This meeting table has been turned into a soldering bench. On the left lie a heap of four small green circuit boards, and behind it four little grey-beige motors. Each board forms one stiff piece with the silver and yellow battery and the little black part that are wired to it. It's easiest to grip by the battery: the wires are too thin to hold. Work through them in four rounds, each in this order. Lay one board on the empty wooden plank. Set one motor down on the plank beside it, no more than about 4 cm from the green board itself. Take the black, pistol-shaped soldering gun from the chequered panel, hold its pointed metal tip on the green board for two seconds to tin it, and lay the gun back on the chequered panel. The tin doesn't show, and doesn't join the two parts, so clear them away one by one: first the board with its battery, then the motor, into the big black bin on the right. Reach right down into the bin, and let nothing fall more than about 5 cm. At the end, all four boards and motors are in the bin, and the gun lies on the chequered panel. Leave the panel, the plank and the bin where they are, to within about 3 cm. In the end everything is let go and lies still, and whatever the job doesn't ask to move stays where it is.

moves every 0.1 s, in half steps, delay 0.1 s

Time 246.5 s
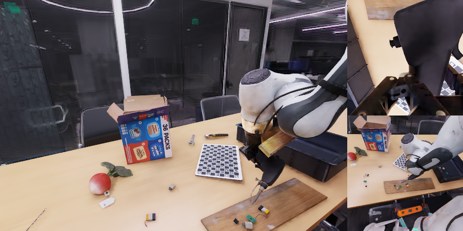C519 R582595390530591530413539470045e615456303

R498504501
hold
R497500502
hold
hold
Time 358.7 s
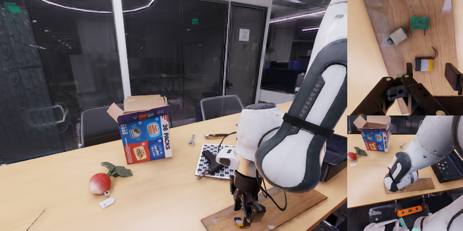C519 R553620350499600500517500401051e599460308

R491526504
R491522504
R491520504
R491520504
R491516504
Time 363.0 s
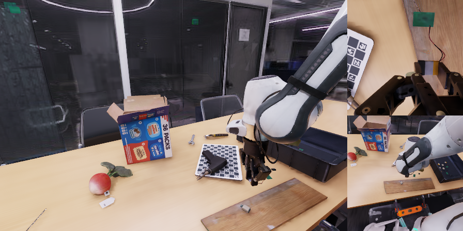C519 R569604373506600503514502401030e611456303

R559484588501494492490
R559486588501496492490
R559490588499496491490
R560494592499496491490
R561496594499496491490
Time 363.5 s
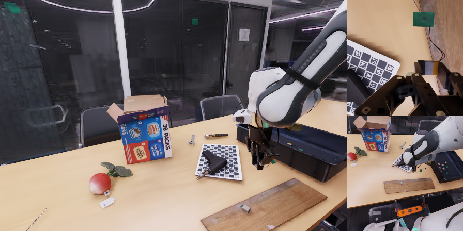C519 R581599388510599505514503401030e613457306

R561498594499494491490
R560498592499494491490
R560500592499494491490
R560500592499496491490
R561500594499496491490
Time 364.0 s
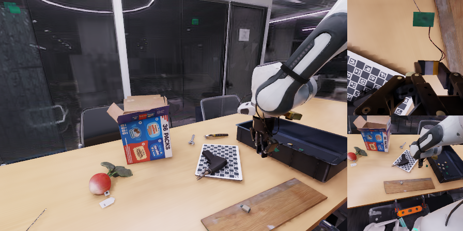C519 R592596403514599506514504401030e613458312

R561502594499496491490
R562502596499494491490
R561504594498494490490
R560506595498494490490
R560508595498494490490
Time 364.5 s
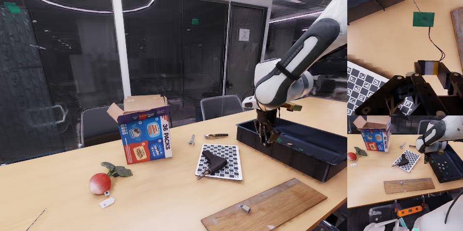C519 R602593416518598508514505401030e612460318

R561508597499494491490
R562510596499496491490
R562512596499496491490
R562512596498496490490
R561514597498494490490
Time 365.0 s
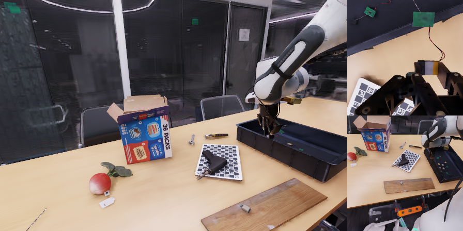C519 R614591431522597509514506401030e611464326

R559514598499494491490
R559516598499494491490
R561518597497496492490
R561520597497496492490
R559526598497496492490
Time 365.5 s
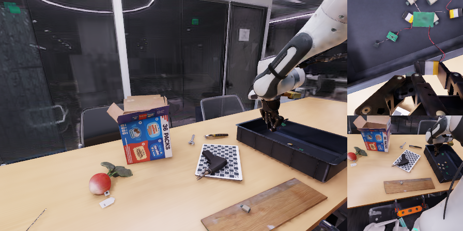C519 R626589447527596511515507401030e611470335

R558530596497494492490
R555542596497494492490
R555550596497496492490
R553566592497496492490
R549578590498496494490
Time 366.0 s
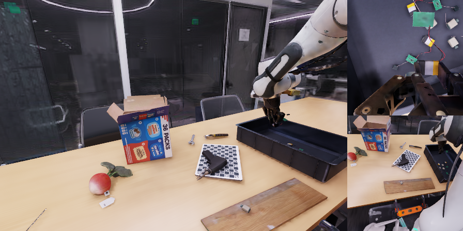C519 R636590460532594512515508401030e612478344

R541596579497496495490
R534610569496496498490
R521622554496496501490
R511624544497496502490
R501604533499494506490
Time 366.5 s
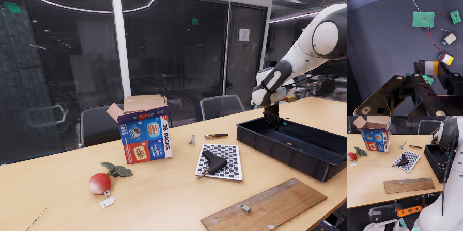C519 R645604470537592511515505401030e613491355

R495594528500494507490
R492584523501496509490
R489578520501496509490
R490574517501496509490
R489568515501498509490
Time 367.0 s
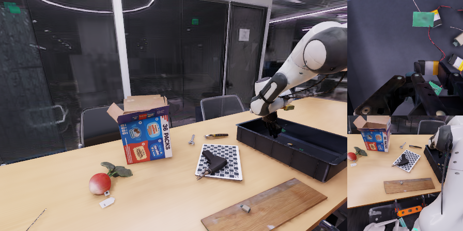C519 R645613472537592511516505401030e613497359

R490564514501498509490
R490560514501498509490
R489560512501498509490
R489560512501498509490
R489560512501498509490
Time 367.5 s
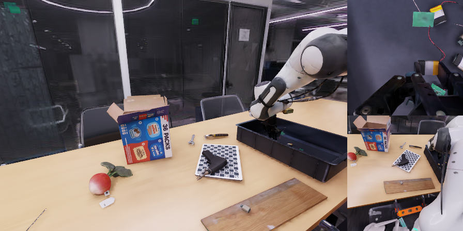C519 R645618472537592511517504402030e613500361

R489554512501500509490
R489548512501500509490
R489544512501500509490
R488540511501500509490
R489540508501500509490
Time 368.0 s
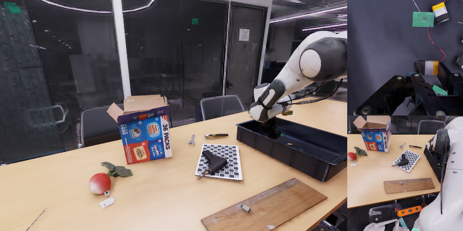C519 R645619472537592511517504402030e613502362

R489540508501500509490
R493536507502498506490
R497526507
R499514506
R498502504
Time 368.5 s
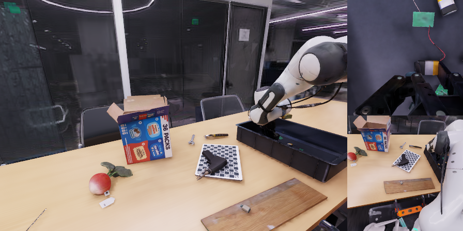C519 R644625473534593511517506402030e614505363

R497494502
R497492500
R499494496
R500496493
R500496493
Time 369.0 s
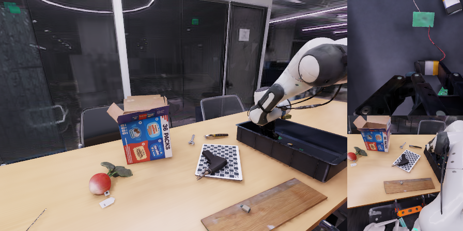C519 R644625474534593512518506402030e614506363

R500496493
R500496493
R500496493
R500496493
R500496493498502501520
R500496493498502501520
R500496493498502501520
R501498492497500500514
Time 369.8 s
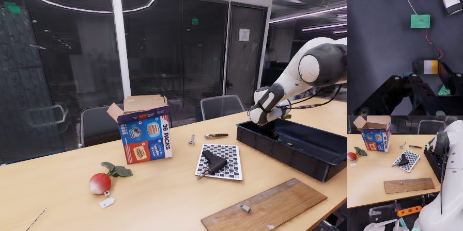C519 R644624474534593512518507402044e614505363

R493474490497500500505
R485448489
R478422489
R471406486
R465402478
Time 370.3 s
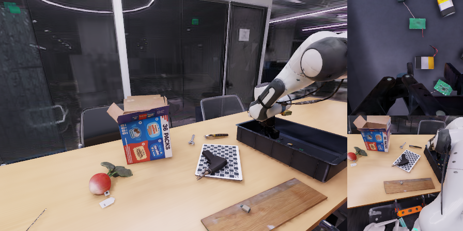C519 R642618474534593512517506402050e614501361

R462406470
R460414460
R458422451
R456434438500508500500
R453442430501518502500
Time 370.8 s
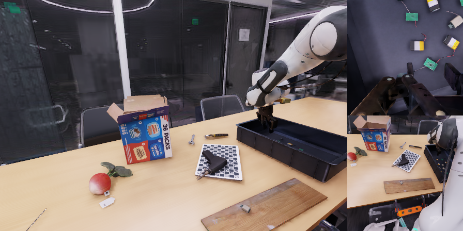C519 R633600468532594511518505402050e611488353

R453454423502524503500
R452460419503526505500
R453470416503526505500
R452476414503526505500
R451484412503526505500
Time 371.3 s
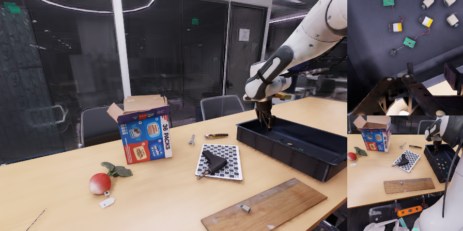C519 R624594456529595507506506400050e609478344

R451488412505526504500
R452492414506528505500
R451494417506530505500
R452496421507530507500
R453498426509530509500
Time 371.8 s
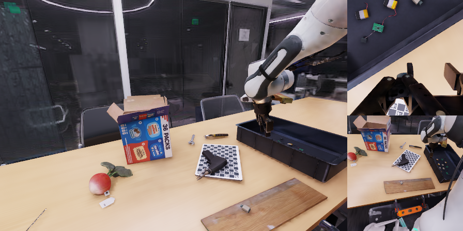C519 R614593439526597502492505400050e608470334

R449500428510530510500
R449500431510528510500
R447502432510528510500
R444502431511528509500
R446504433511528509500
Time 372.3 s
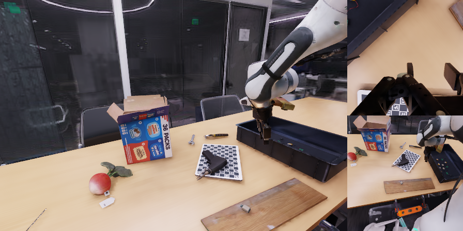C519 R604595423521598499476504403050e609465326

R446506433511528509500
R444506434510528510500
R445506436510526510500
R443506437510526510500
R445506439511526509500
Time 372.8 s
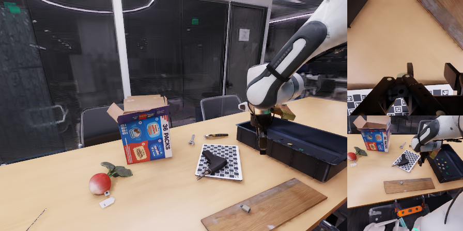C519 R594598407517599497463503407050e609461318

R445508439511526509500
R443508440511526509500
R442510438510526510500
R443510440510526510500
R441510441510526510500
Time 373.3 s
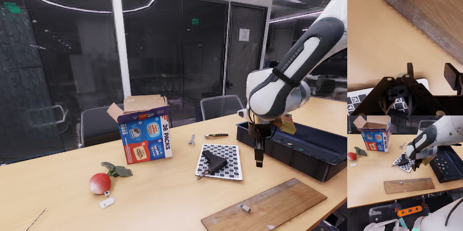C519 R583602390512599496450503413050e610458311

R443510443510526510500
R440510442510524510500
R440510442510524510500
R438510443510526510500
R442510448510526510500
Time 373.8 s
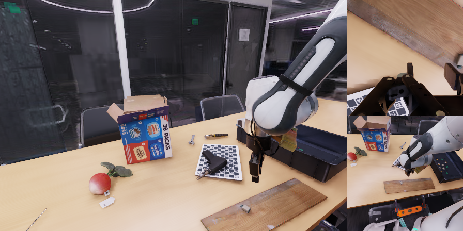C519 R575606376508600496441501419050e610457307

R453504467509520509500
R458502478509518509500
R461500486507518507500
R463498489507518507500
R463498492507516507500
